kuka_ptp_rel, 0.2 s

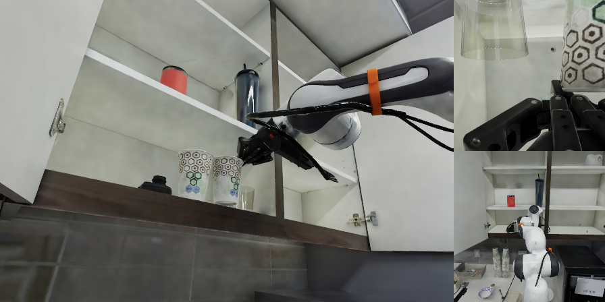R joints 10 -3 -5 -87 0 151 3, 721 55 794, 91 8 -40, -6 100 6, 4. Camera 207 505 542, 72 -57 40, -63 -77 4

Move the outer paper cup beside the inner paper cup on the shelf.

GRIP(0.1)
